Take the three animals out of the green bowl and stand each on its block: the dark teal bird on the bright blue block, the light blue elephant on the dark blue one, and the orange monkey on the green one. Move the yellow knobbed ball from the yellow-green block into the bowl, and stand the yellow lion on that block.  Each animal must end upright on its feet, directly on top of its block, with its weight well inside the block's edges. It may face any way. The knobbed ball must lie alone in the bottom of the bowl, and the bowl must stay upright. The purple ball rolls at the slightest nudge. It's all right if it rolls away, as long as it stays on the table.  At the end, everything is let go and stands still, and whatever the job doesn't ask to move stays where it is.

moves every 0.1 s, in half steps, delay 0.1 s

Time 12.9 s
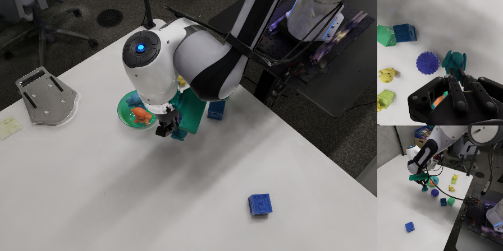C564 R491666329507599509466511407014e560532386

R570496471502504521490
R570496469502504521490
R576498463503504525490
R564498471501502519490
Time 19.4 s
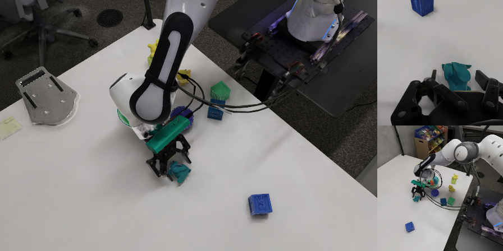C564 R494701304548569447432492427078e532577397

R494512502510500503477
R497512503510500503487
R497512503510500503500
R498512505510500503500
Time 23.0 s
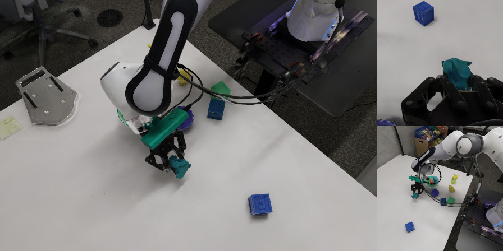C564 R493688305549572450432495427040e533566397

hold
R499504498
R497506497
R497504497
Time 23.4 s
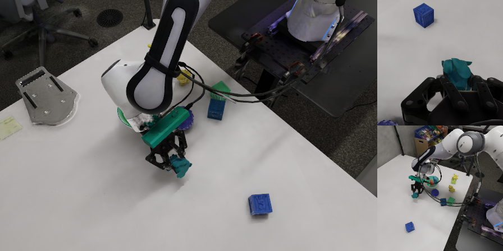C564 R494687305548572450432495427040e534565398

R497504497
R497502497
R497502497
R497504497
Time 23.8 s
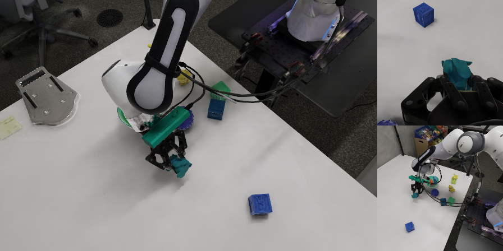C564 R493687305548572450432495427040e534565398

R497504497
R497504497
R510502492492490512490
R521502488483480522490
R534500483476474528490
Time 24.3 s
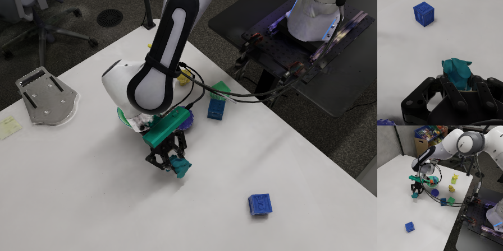C564 R493687303546572449435488425040e534564398

R546498485475470531490
R548492490474468533490
R550486496474466533490
R549482499474466533490
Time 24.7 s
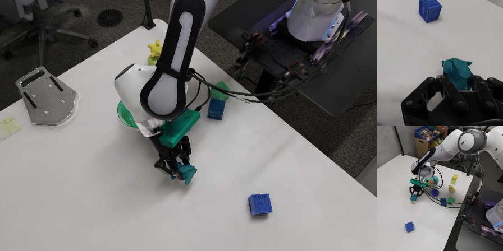C564 R498689299543572446448470420040e534564399

R549480500475464535490
R549480499475464535490
R551480498475464535490
R551482498475464535490
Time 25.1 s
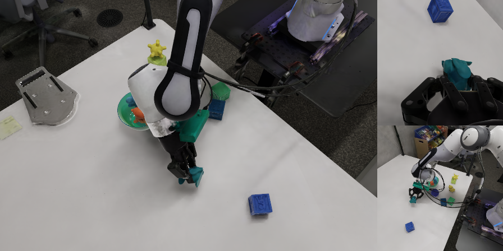C564 R505687296539571442472449419040e533561402

R549484499475464535490
R549484499476464537490
R548486497476464537490
R548486497476464537490
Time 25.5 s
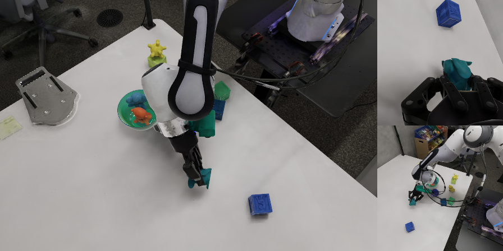C564 R511685294537569438496435424040e532560406

R547490495475464535490
R547492493473464536490
R543494490473464536490
R543496488471464537490
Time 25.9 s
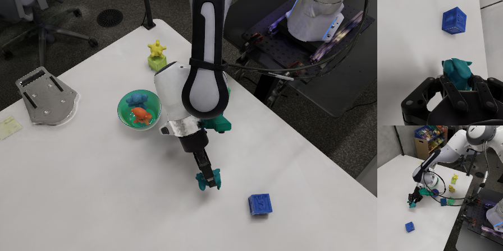C564 R518684293536568435520427435040e530561410

R544496487471464537490
R544496486471464537490
R544496486471464537490
R543494484471464537490
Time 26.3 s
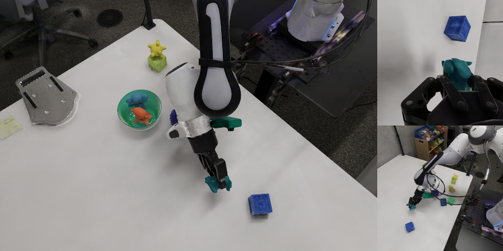C564 R524683290535565432543425451040e528565414

R542494482471464537490
R542492482469464537490
R542492482469464537490
R542492482469466537490
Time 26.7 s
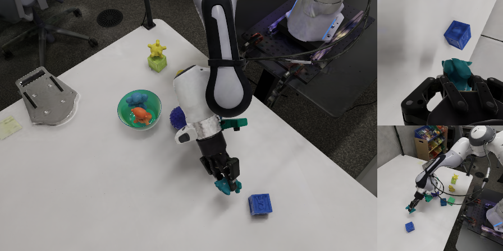C564 R530682288537561430564429471040e527571418

R542494482469466537490
R544494481469466537490
R543494479469464537490
R543492479469464537490
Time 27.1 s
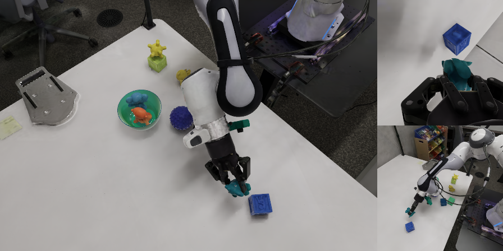C564 R536682285538558428579439493040e526577420

R542492480469466537490
R542492480469466537490
R542494480469466537490
R543494479467464538490
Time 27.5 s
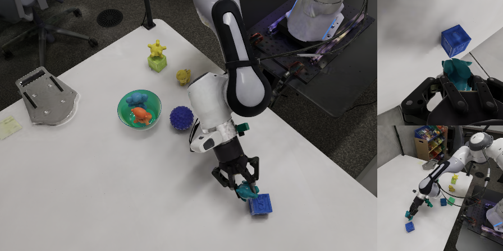C564 R542681283541554427587454515040e525582422

R542496480467466538490
R543496479467466536490
R542498480469466535490
R542502480469464535490e503538497
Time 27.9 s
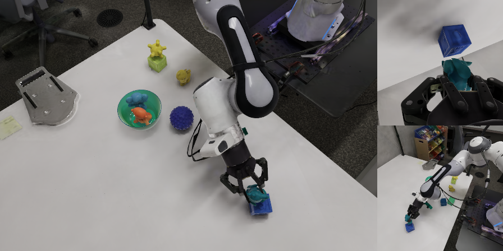C564 R548682281544552426590471533040e525587422

R540504481470466535490
R528504485476472528490
R520510486483478522490
R513516489487482516490
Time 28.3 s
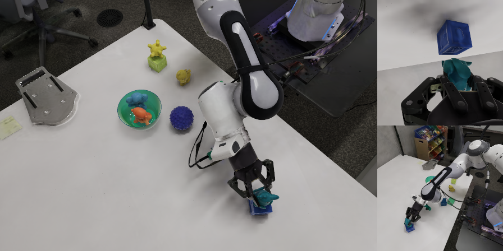C564 R553682279547549426587491549040e526592422

R507520489490484512490
R505524492492486512490e504516483
R505526492492488512490e504512481
R508528493493488511490
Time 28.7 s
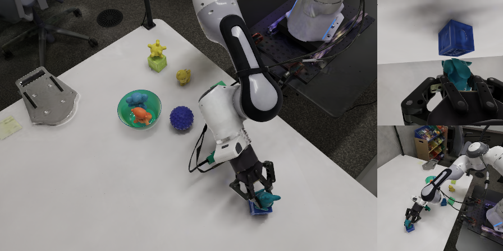C564 R554684278548547426585498553040e526595422

R508526493495488510490
R508522493498490507490
R506518493500492506490
R504514494501492504490
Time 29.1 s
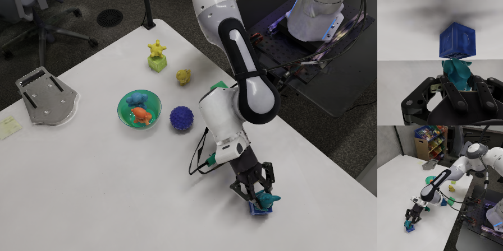C564 R555685278548546425584501554040e526596422

R505514496501492504490
R503514497503494503490
R503512497503494503490
R503508497
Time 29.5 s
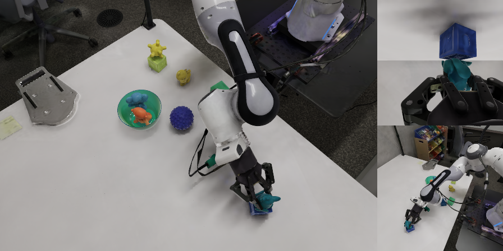C564 R555686277549546426583502556040e526597421

R502504499
hold
R498500505
R497500508
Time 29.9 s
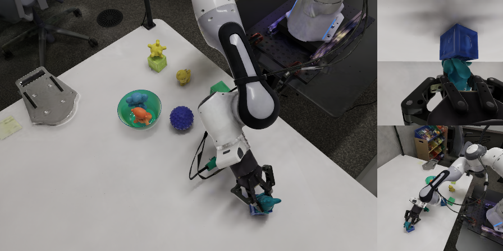C564 R555687276550547427582502557040e527597419

R498498507
R498498505
R500498504
R501498504
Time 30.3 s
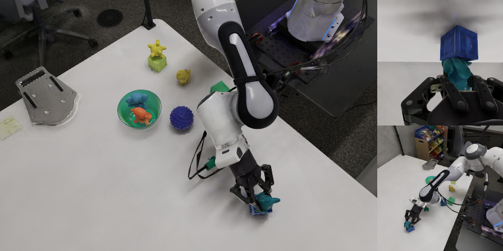C564 R555687277550548428582502558040e527596419

R503498503
R505498502
R505498502
R507500502500502504490
R508502503497502510490
R505504502498502511540
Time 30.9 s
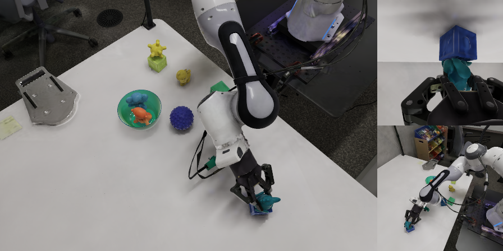C564 R555687277550548428582502558040e526596419

R503502501497502510540
R500502500498502507540
R497502499498502507540
R495502498498502507532
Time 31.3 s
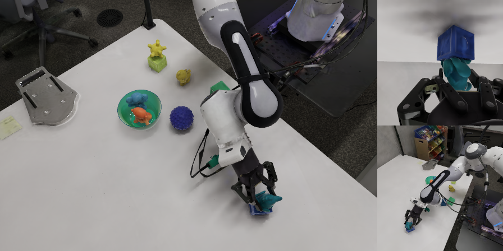C564 R556688278549549428582504557065e526595419

R495502498498500507523
R497502497500500504513
R499502496499500503505
hold
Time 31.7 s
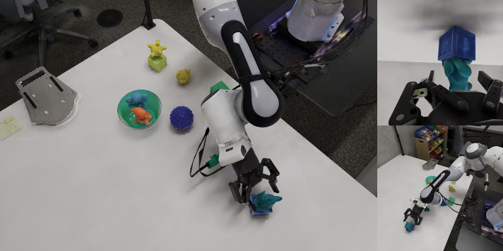C564 R556688278547549427582506557088e526595419

hold
hold
hold
hold
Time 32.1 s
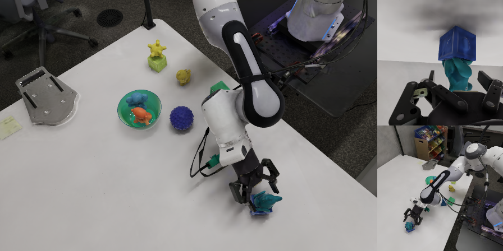C564 R556688278547550427582507557087e526593420

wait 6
R481476524503496503500
R462452551507492506500
R442448571511486511465
R433446588516478513465
R430454593519474516467
R454468575518480513477
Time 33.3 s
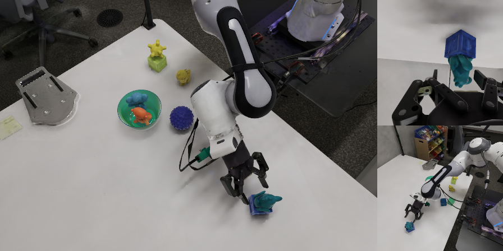C564 R545682285548555431577511563066e525585423

R458478574520478514487
R458484574521476516500
R447486580523474517500
R454488565520480514500
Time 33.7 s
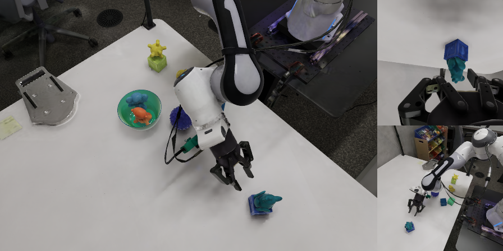C564 R538679293550563441569512571052e525574425

R444488566520480514500
R441488570519478516500
R432490575522476517500
R448490560518482513500
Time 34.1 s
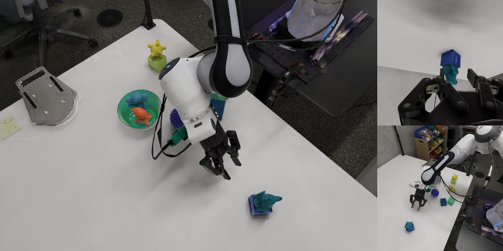C564 R529678301549572450561512578052e527566426

R444490562516480513500
R443490564516476515500
R433492572520472518500
R447494559514478514500
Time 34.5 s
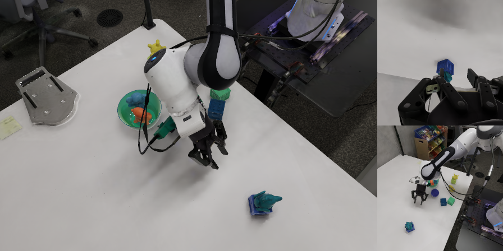C564 R520677309548579460554510584052e528560426

R445492557515478516500
R444494560516474515500
R434494568520470518500
R448494554516476513500
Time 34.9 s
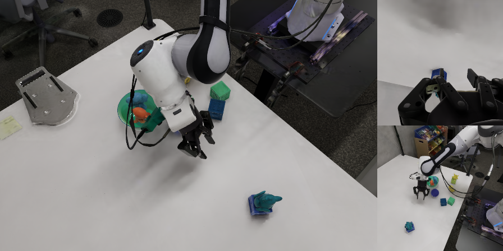C564 R513676316544584469547508588052e529557425

R443492554514476514500
R441492559516474513500
R432494569517472517500
R449496556513478512500
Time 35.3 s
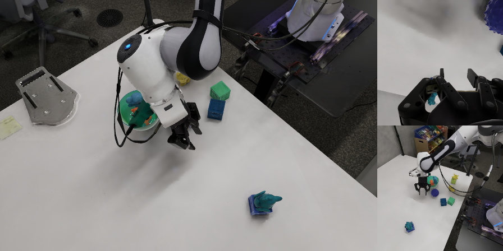C564 R502675324539590481536505593052e530553423

R449494556515476511500
R446496561515474511500e512478474
R434496568518470514500
R450496553514476510500
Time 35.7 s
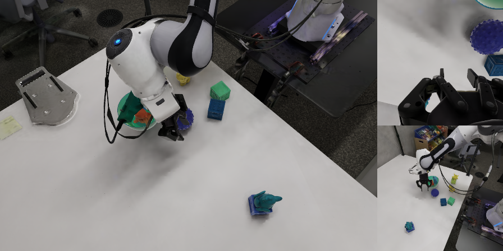C564 R494675330534593488528502596052e531551422

R449494556515476511500
R446494561515476511500
R437498571518472514500
R454498558514478510500
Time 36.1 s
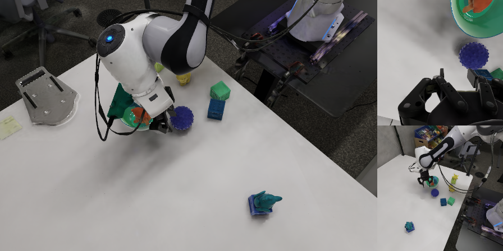C564 R485674337526597498518497598052e533550419

R452498559516478509500
R448500560516476509500
R438502568519472512500
R455502556515478507500
